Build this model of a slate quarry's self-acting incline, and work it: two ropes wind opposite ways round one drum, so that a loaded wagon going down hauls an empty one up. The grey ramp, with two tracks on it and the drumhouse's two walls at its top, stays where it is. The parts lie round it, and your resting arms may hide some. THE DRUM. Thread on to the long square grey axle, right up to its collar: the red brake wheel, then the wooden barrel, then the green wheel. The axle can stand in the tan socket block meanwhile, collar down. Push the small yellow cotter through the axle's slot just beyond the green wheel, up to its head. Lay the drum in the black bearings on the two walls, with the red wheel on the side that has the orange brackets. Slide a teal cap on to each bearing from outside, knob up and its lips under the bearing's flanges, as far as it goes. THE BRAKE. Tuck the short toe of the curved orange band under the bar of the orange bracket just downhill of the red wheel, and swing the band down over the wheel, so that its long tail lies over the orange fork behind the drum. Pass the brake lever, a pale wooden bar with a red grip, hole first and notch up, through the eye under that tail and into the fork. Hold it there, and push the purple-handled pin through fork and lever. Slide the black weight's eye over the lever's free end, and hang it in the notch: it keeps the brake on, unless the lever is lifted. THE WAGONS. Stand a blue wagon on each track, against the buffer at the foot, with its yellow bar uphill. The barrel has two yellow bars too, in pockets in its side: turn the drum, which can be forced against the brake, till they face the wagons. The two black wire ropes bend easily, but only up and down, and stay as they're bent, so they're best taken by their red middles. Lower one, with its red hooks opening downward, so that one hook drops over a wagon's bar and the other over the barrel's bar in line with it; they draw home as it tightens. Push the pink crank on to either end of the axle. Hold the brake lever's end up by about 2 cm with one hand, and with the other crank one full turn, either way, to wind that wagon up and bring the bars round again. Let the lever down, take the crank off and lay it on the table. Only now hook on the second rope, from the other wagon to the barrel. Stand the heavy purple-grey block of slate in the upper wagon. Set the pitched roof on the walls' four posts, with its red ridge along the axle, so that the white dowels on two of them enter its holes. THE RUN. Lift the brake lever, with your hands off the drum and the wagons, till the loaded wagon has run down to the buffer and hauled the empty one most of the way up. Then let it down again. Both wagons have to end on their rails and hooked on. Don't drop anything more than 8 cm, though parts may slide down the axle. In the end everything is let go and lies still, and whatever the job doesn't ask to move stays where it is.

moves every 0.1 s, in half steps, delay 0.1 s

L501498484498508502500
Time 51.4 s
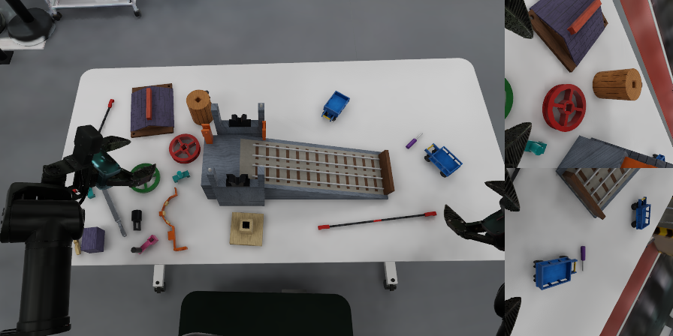C566 R615695321483562577585470543095e576655201 L426701352551562560574503433095e410652229

L500494468496514506500
L500492446493524510460
L503492430491530511460
L499496456493518508460
L501496456493518508460
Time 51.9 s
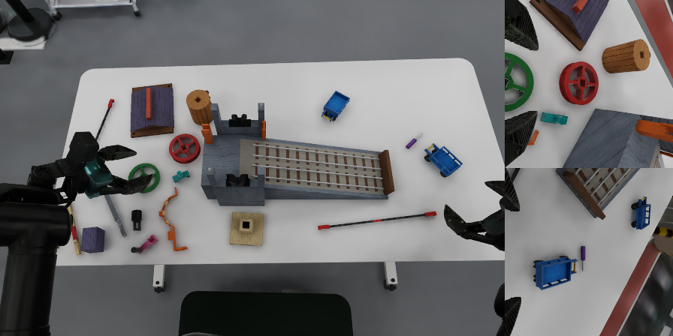C566 R615695321483562577585470543095e576655201 L426699341556568547562504422066e403648226

L505492436491528509468
L499494454493520510478
L499496452493520510490
L505494436491528511500
L499496454493520510500
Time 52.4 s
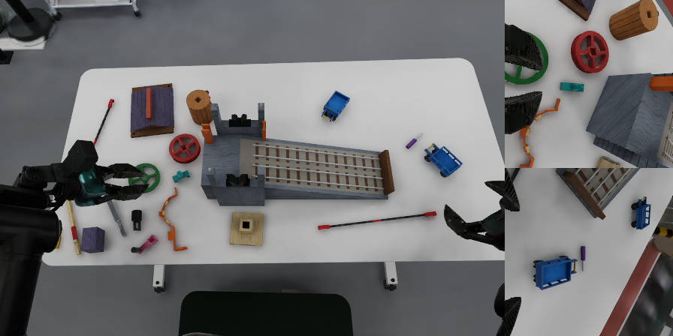C566 R615695321483562577585470543095e576655201 L427697328558575531545502411028e396644222

L501500460493518510500
L503500456493520510500
L503500460493518510500
L502502472496512506500
L504504478498510506500
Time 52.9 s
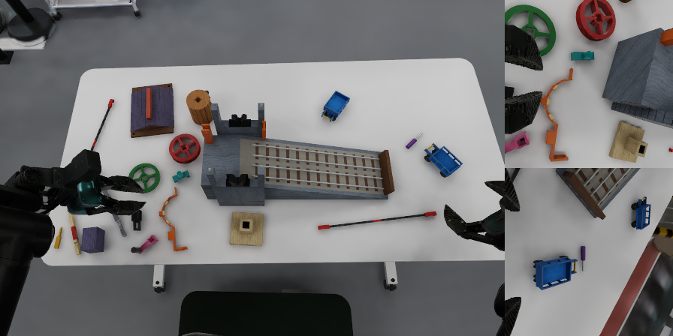C566 R615695321483562577585470543095e576655201 L427696317556581517530499405028e391640221

L504504478498510506500
L503504480498510506500
L501504482498510506500
L503504486498508504500
L503506488498508504500
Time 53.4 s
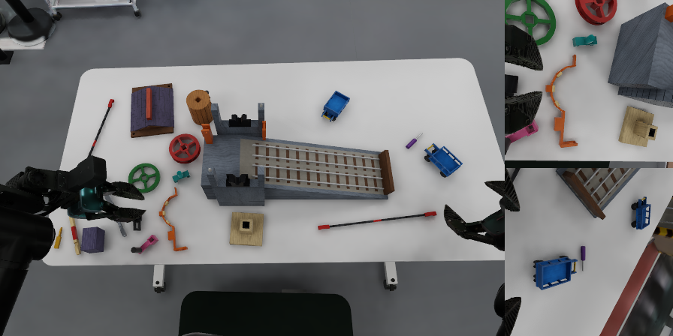C566 R615695321483562577585470543095e576655201 L428697313554584511522499403028e389638220

L505508488498508506500
L503506490498506504500
L502502496
hold
hold
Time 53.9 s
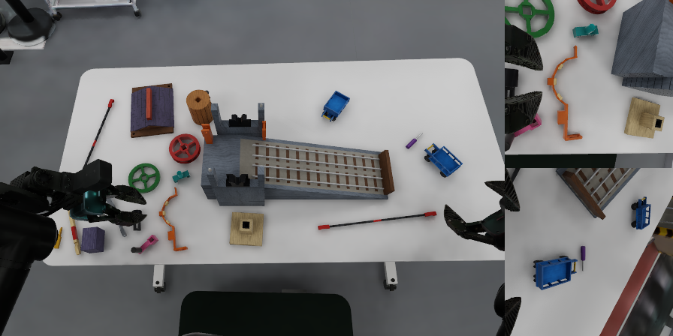C566 R615695321483562577585470543095e576655201 L429699311552585507518498402028e389637220

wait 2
L508516501
L514534501
L520542499
L520542501
L516534501
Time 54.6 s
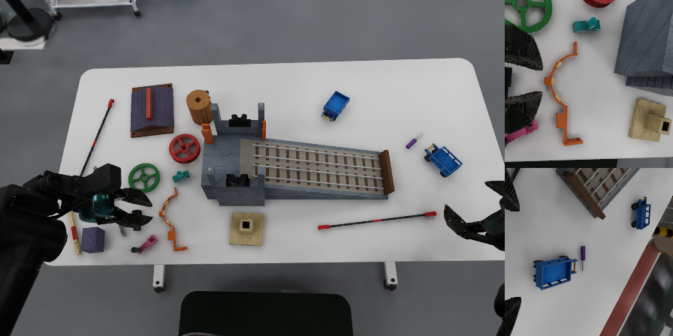C566 R615695321483562577585470543095e576655201 L431705311552585507518498402028e390639221

L514526501
L510522503
L510520503
L506512502500500500472
L504504500500500500472
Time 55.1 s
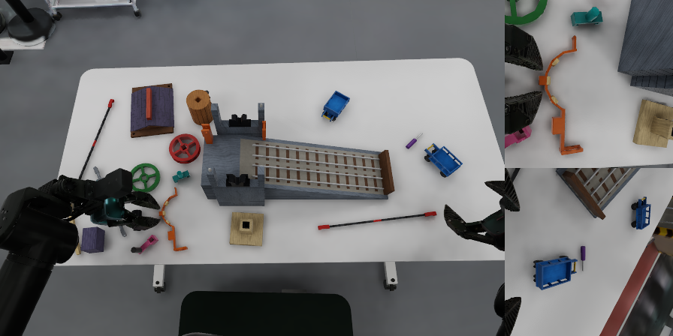C566 R615695321483562577585470543095e576655201 L434711311552585507518497402023e393641222

L502502500500498502482
L502502498500500500490
L502502498500500500490
L500502498500500500490
L500486498
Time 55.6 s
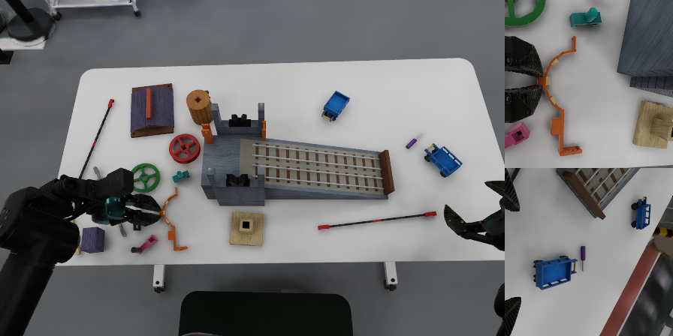C566 R615695321483562577585470543095e576655201 L434711312552585507518498402011e393641222

L500470498
L500460502
L500460504
L500476502
L498490504
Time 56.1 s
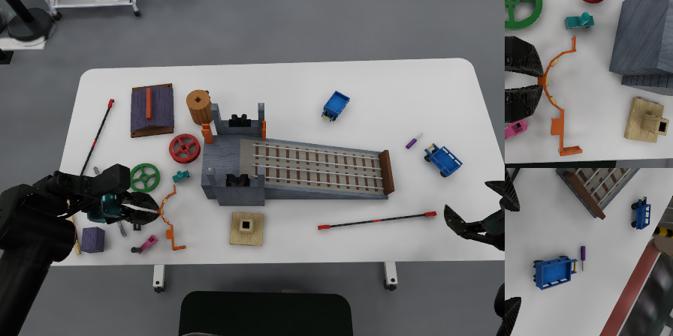C566 R615695321483562577585470543095e576655201 L434705311552585507518497402011e392640222

L498496502
L498496502
L498496502
L498496502
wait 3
L504494500504506504490
L508490499510512507490
L514484497515520511490
L517484493519526515490
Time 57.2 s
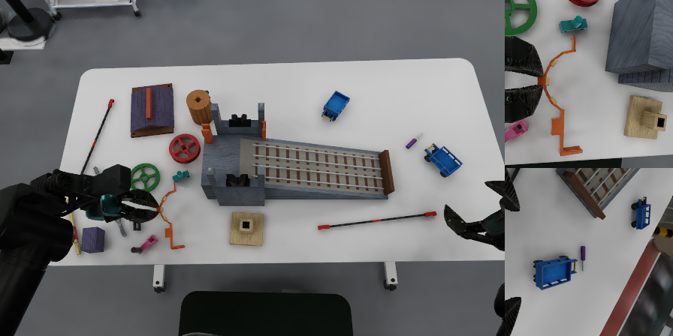C566 R615695321483562577585470543095e576655201 L435702312549587509512503401011e390639221

L519480493521530516490
L519482493519530515490
L519482493521528518490
L521480493521528518490
L521480491521530518490
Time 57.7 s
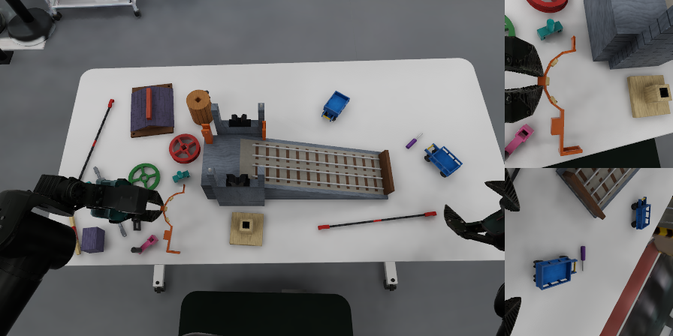C566 R615695321483562577585470543095e576655201 L439696311539591515485522404011e386634220

L521480493521530518490
L521482493521528518490
L521482493523528518490
L521482493523528518490
L521482493523528518490
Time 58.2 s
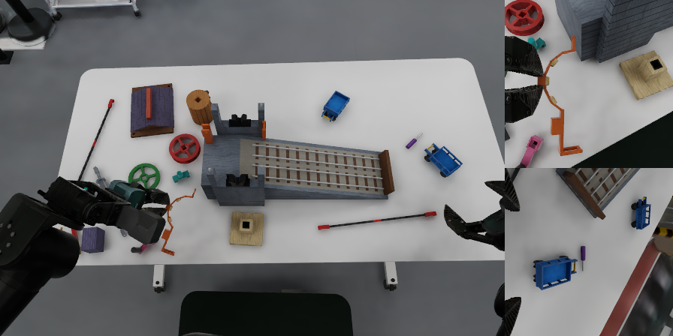C566 R615695321483562577585470543095e576655201 L444691311529592525457536417011e382629219

L521484493523526516490
L521484491523526516490
L521486491523526518490
L523488494523528518490
L523488494523528518490
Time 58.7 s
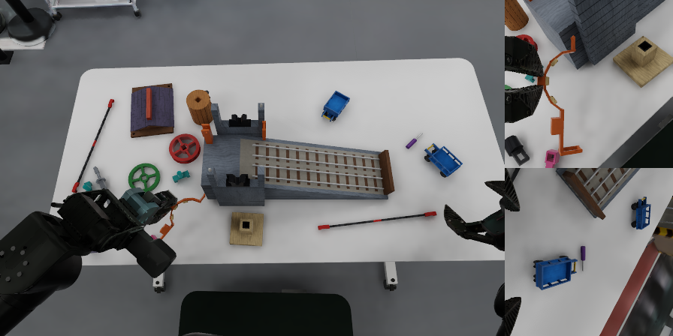C566 R615695321483562577585470543095e576655201 L448686310522589539433543440011e379624218

L519488493523526518490
L521492491523526516490
L519494493523526516490
L517496491523526518490
L517498493525526518490
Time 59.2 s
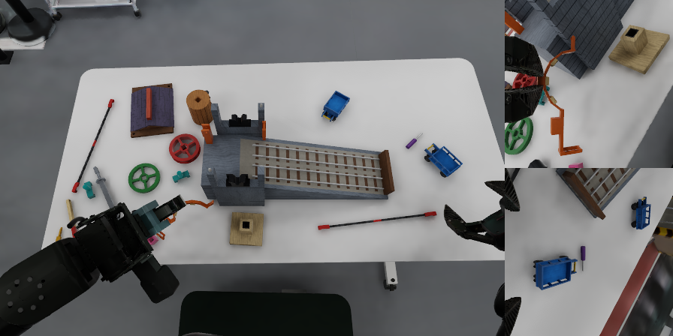C566 R615695321483562577585470543095e576655201 L453682310519582554415541468011e376620218

L519500491523526516490
L517504491521526516490
L515506493523526518490
L513508491523526518490
L513510489521526516490
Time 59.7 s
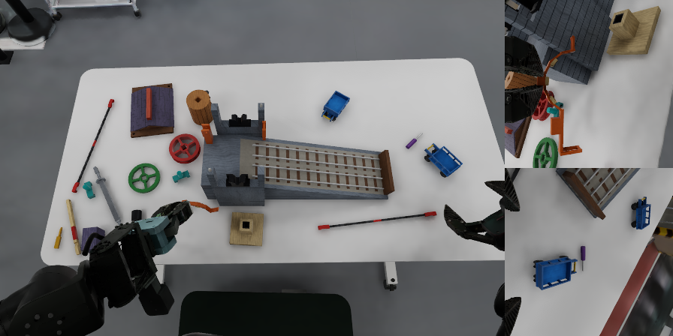C566 R615695321483562577585470543095e576655201 L456682310521571567405530498011e375617216

L511512491521526516490
L509518491521526518490
L507522490521528518490
L507524490521528516490
L505526492521526518490
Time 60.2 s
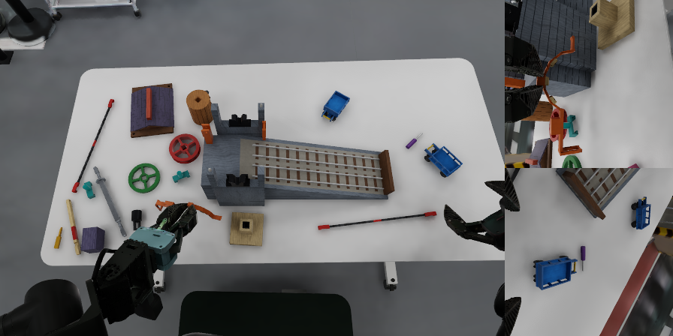C566 R615695321483562577585470543095e576655201 L459684309530559575405513527011e374614215

L503532492517526517490
L503532492517528515490
L500532496515522513490
L498536494509516511490
L502520496504508504490
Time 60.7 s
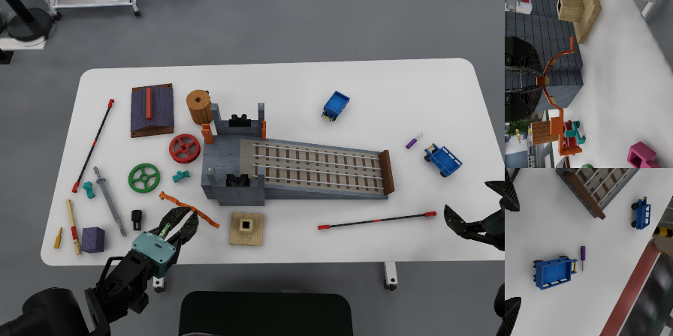C566 R615695321483562577585470543095e576655201 L460691308539551576413494549011e374615214

L500516498
L504516500
L502520498
L502516498
L502512498
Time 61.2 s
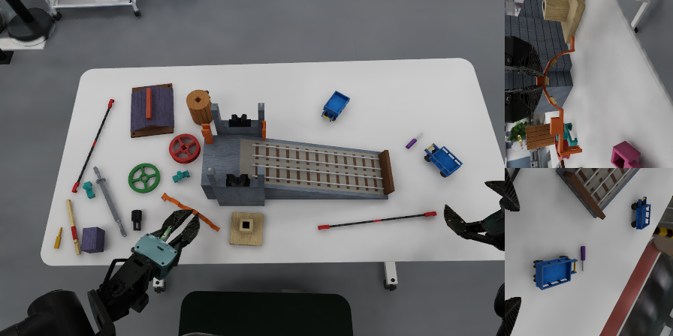C566 R615695321483562577585470543095e576655201 L460696308540551576414492550011e375618213

L504512500
L504514500
L502512498
L502504498
hold
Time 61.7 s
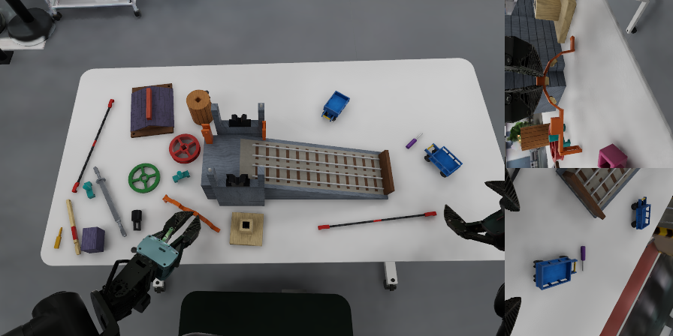C566 R615695321483562577585470543095e576655201 L459699308540551576414493550011e376620212

L504502498
L504502498
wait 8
L500500500500500500514
L500500500500500500511
L500500500500500500509
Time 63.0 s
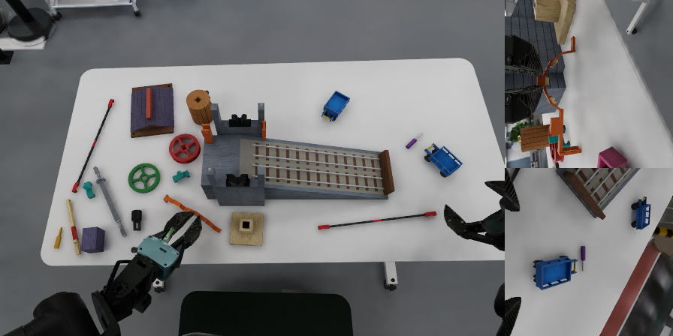C566 R615695321483562577585470543095e576655201 L460699308540551576414493551016e376620212

L498498502
hold
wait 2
L489486483
L480474467
L475476458498494500500
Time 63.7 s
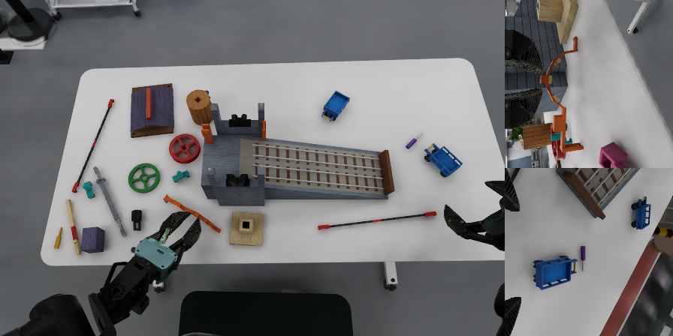C566 R615695321483562577585470543095e576655201 L458697306540551576414493550021e375617212

L471478460494486502500
L466486476490478501515
L461490491488470501515
L454494505486466501511
L453494511486466501500
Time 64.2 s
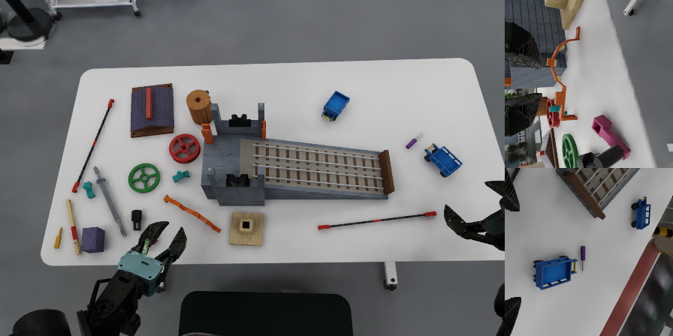C566 R615695321483562577585470543095e576655201 L448693301523557579405495532033e371607214

L447494518488466501500
L444494522490468501500
L440494526488468501500
L438494528488466501500
L438492532490466501500
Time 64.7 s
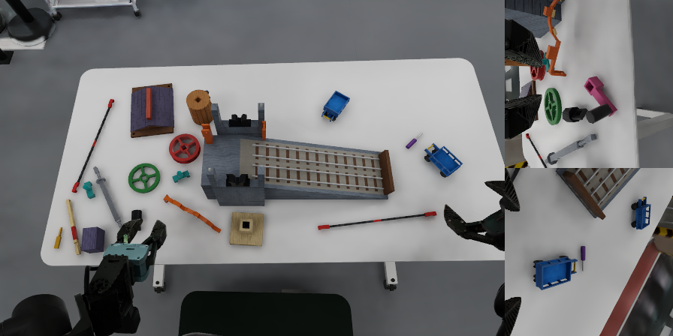C566 R615695321483562577585470543095e576655201 L432694304497568573400495501035e371607215

L436496530488466499500
L458496523494480500500
L458496523494480498500
L444504520488472495500
L456496523494480498500
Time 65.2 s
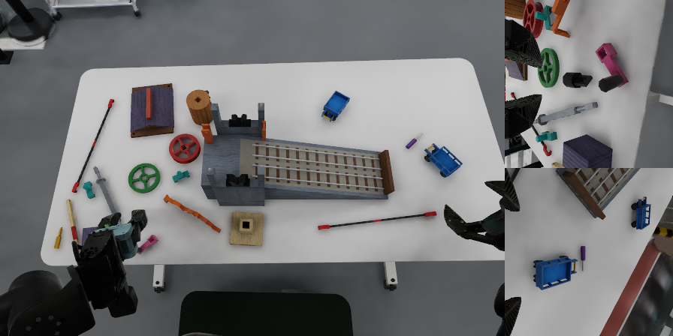C566 R615695321483562577585470543095e576655201 L418694309481575563403495477035e371609217

L464500522496484498500
L463506515492482495500
L463502517494482494500
L475500514496488496500
L479504511496490496500
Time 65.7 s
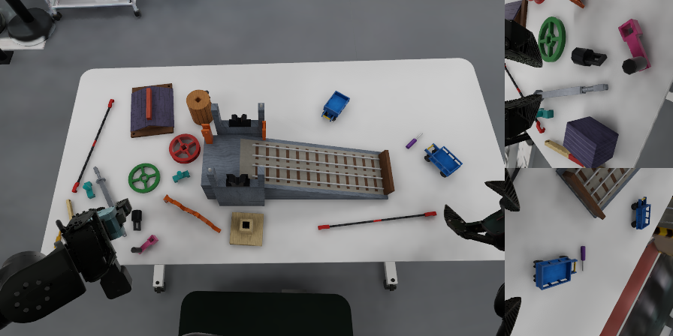C566 R615695321483562577585470543095e576655201 L409695313475580555408497462035e372610219

L483506511496490496500
L483504511496490496500
L487504509498492496500
L487502507498494498500
L492506505498494496500
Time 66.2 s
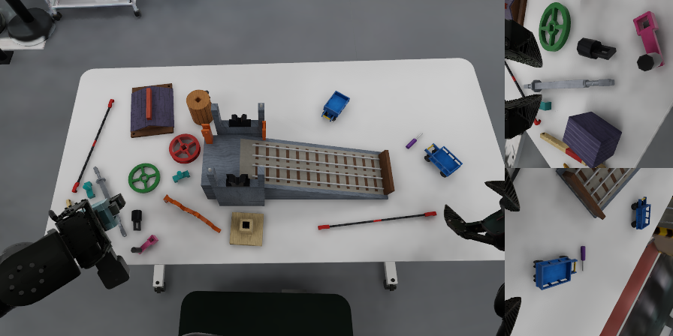C566 R615695321483562577585470543095e576655201 L404697315473583550411498455035e372612219

L489506507498492496500
L492506505498494496500
L496502506
hold
hold
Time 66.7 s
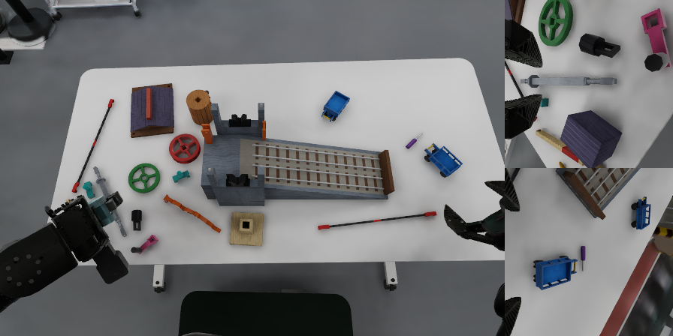C566 R615695321483562577585470543095e576655201 L402698316473584547413500451035e373613220

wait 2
L497516508
L495532514498498500500
L493540514
L493538516
L493532512
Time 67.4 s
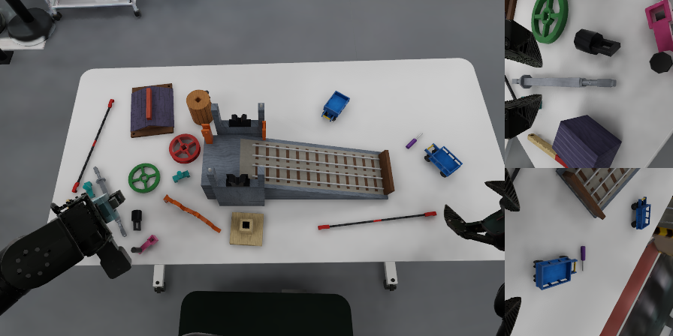C566 R615695321483562577585470543095e576655201 L402703318473584546413500450035e375618220

L495526510
L495522508
L495522508
L498514504500500500465
L500504500500500500465
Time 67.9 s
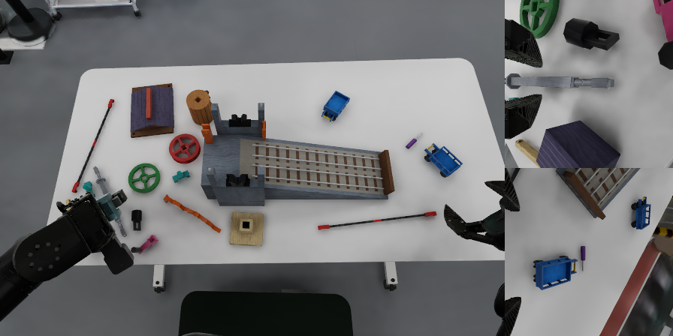C566 R615695321483562577585470543095e576655201 L400710321473584546413500450030e378623222

L500500498500500500475
L500500498500500500489
L500500500500500500489
L500500500500500500489
L500486498
L500474498
L498458504
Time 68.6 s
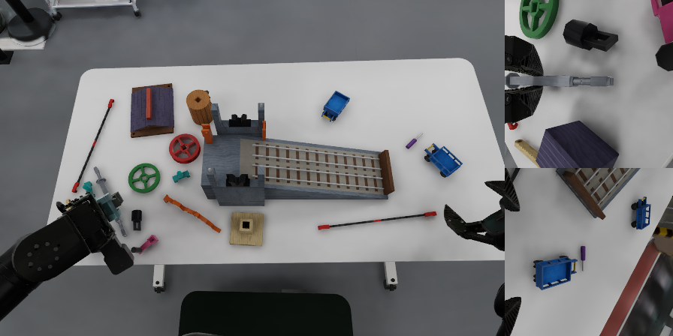C566 R615695321483562577585470543095e576655201 L400709321474585546413500450012e377622222

L498450504
L498456504
L500466502
L500482500
L498492502
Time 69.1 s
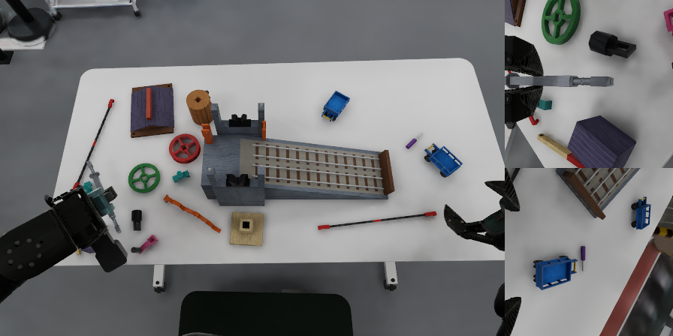C566 R615695321483562577585470543095e576655201 L400700321474585546413500450012e375617222

hold
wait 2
L516492497498496494490
L533486492495494486490
L553478492494492477490
L561470490494488475490
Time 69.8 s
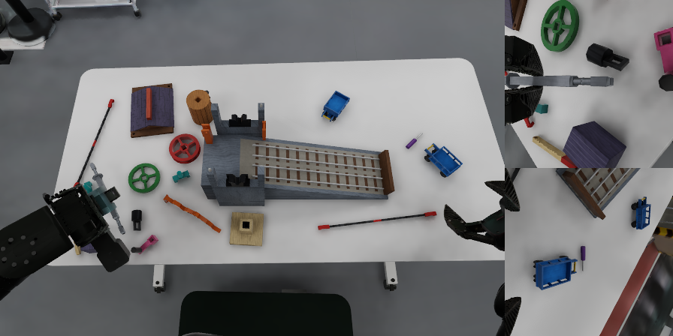C566 R615695321483562577585470543095e576655201 L405698319478588543415505447012e375617222

L546476495495492482490
L548478495495492480490
L559474490492488475490
L551476494495492480490
L551474494495492480490
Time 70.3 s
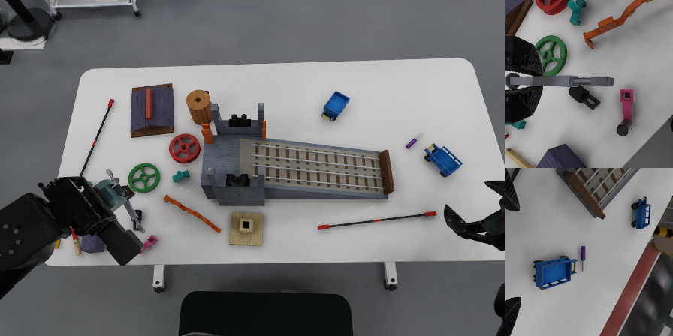C566 R615695321483562577585470543095e576655201 L418692316493593535423517439012e376619222

L561472486490490473490
L551478492493494479490
L546474495495492480490
L559472488490490473490
L547476493493494479490
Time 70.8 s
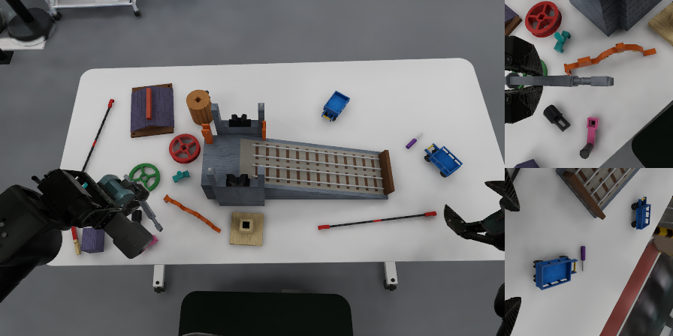C566 R615695321483562577585470543095e576655201 L432686313510596527433527431012e378623223

L546476495493492479490
L559472488488490473490
L549476493493494479490
L547476493493494479490
L559472486488490473490
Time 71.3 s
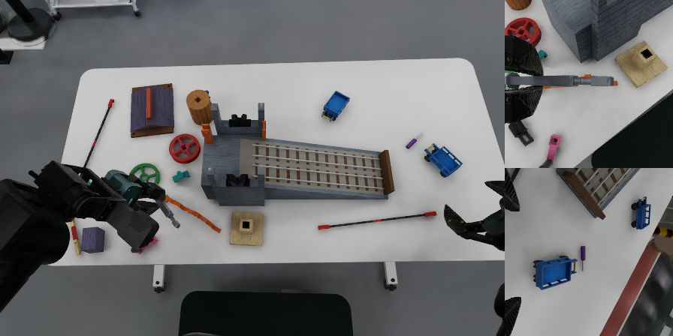C566 R615695321483562577585470543095e576655201 L444681310527594521444533424012e381628223

L545478493491494479490
L545478493491494479490
L557472490486490473490
L543478493491494481490
L542478495491494479490e510510507
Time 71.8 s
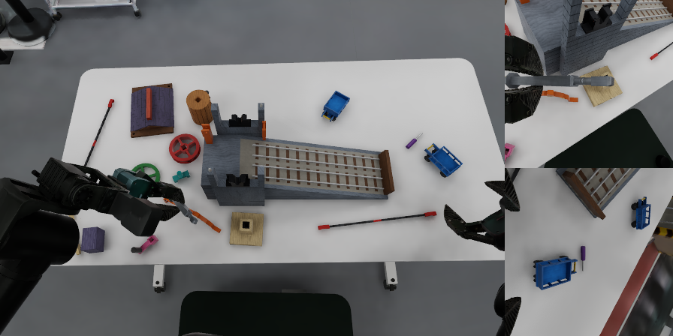C566 R615695321483562577585470543095e576655201 L457675307545589513457534417012e386634224

L557474490486492473490e516516507
L567472489482492469490
L569474487480492469490
L565478489480490471490
L563480490480490471490
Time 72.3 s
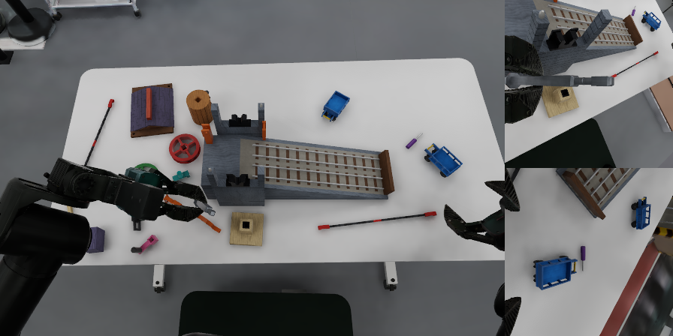C566 R615695321483562577585470543095e576655201 L471669304564576506472530409012e392640225

L561486490478490470490
L555490494478490474490e528522504
L536496497485494483490e516510505
L528500498487496487490
L528504496483494485490
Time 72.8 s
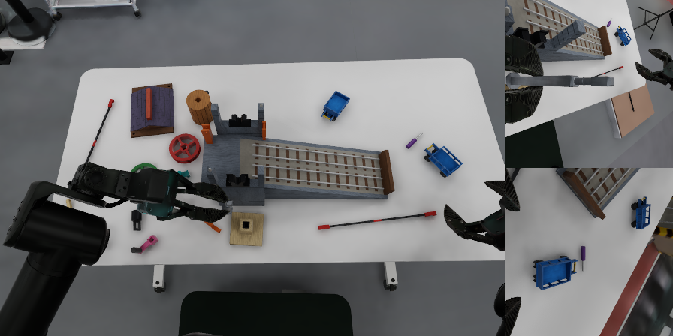C566 R615695321483562577585470543095e576655201 L483666302579562500485518403012e399645226

L528504496483494485490
L518504497491498491490
L514506499492498495490
L514508499488496493490
L514508499488496493490
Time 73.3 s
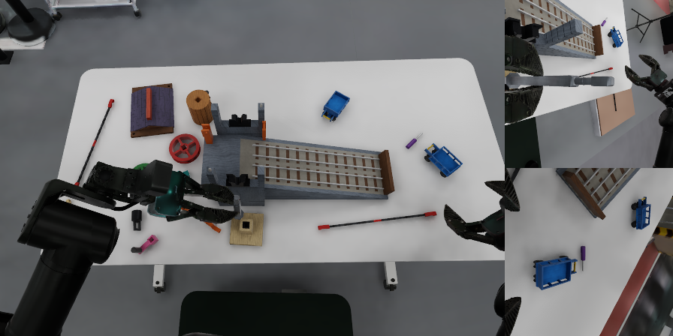C566 R615695321483562577585470543095e576655201 L488668302584554496490508401012e403648226

L512508499490498493490
L510510499490498493490
L510512499490496495490
L506508498494498498490
L504502498
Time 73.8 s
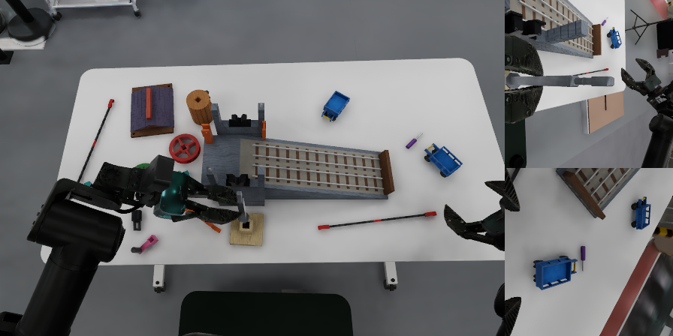C566 R615695321483562577585470543095e576655201 L490670302586550495494500400012e405650226

hold
L504500498
L504500498
L504500498
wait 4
L500510498
L500522498
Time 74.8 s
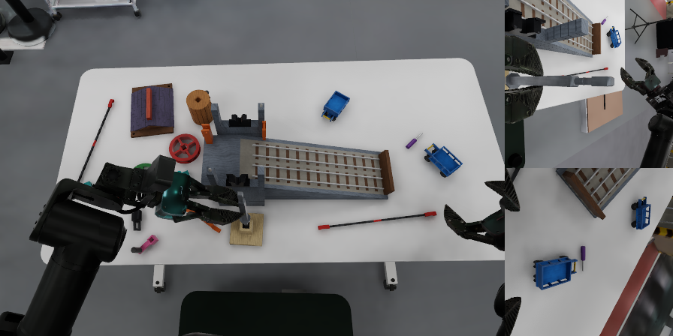C566 R615695321483562577585470543095e576655201 L490670302587550494494500400012e406650226

L500526498
L500522500
L498520500
L498520500
L498524500
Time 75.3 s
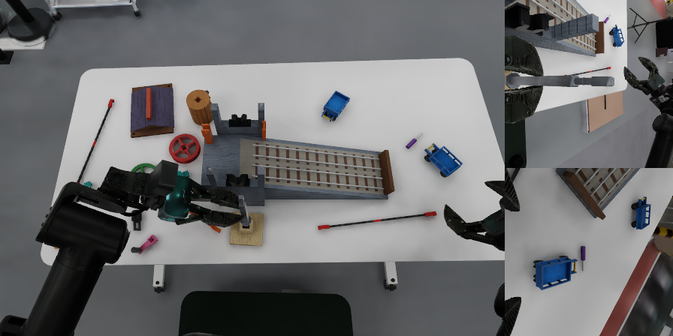C566 R615695321483562577585470543095e576655201 L491675301587549494493500400012e406650224

L500526500
L498528500
L498518498
L498514500
L498518500
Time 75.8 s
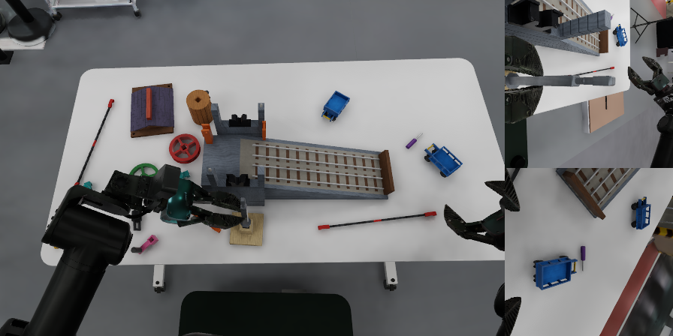C566 R615695321483562577585470543095e576655201 L491679301587549494493500400012e407651224

L498520500
L498518500
L500512500
L500508500
L498504500
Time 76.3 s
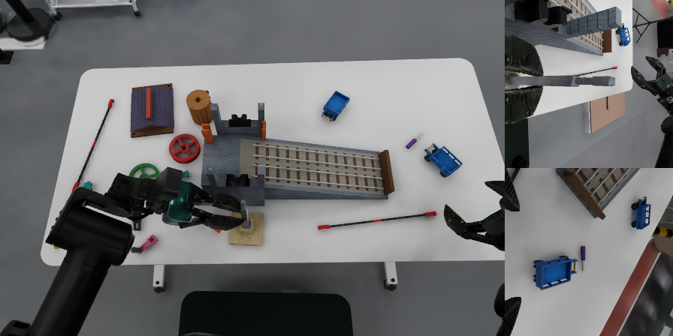C566 R615695321483562577585470543095e576655201 L491682301587549494493500400012e407651223

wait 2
L498502500500500500514
L498502500500500500514
L498502500500500500511
L500500500500500500505
hold
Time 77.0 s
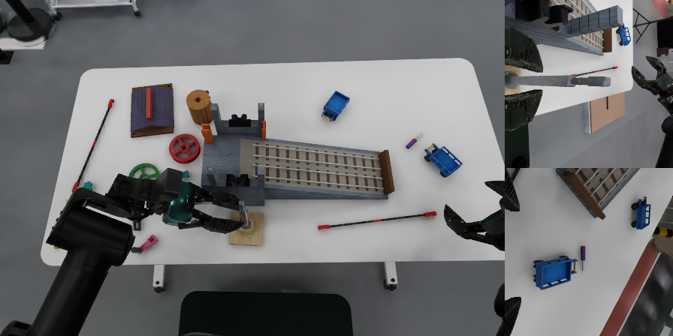C566 R615695321483562577585470543095e576655201 L491682301587549494493500400023e407651223

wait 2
L480488503
L460476503
L444474502496494498500
L440474498492488495500
L438484502489478491500
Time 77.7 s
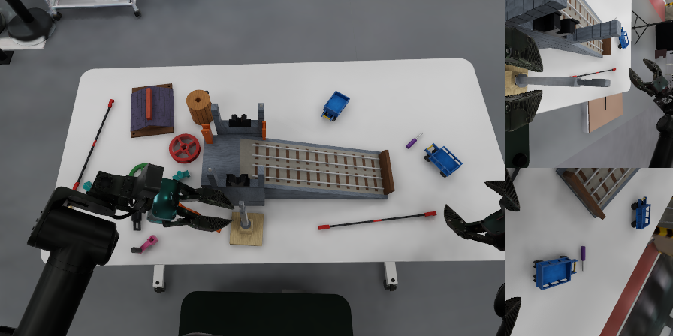C566 R615695321483562577585470543095e576655201 L482678302588548495496498400024e404650221

L437492510485470489500
L442502524485466489540
L447504536487466491540
L451508547488464493540
L454510555488464495540
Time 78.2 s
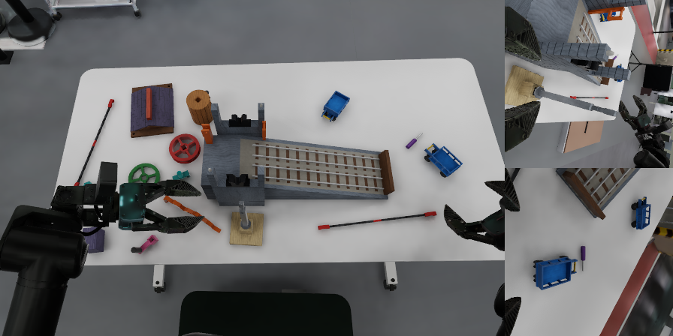C566 R615695321483562577585470543095e576655201 L467677308590541515523485404058e404649213

L460514557490464497531
L464516562492464499520
L479510539496478500508
L479510541496480504500
L472520556493472508500
